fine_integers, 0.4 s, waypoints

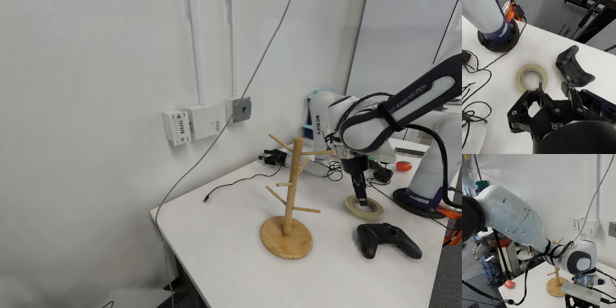R 559 -190 91, -37 -14 -92, -38 93 1, 52. Camera 442 469 525, 70 -55 -44, -63 -78 -3
55875,-19031,9083,5275,-26921,930,5218

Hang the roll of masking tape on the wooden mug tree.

56467,-19776,9000,5534,-26957,1089,5266
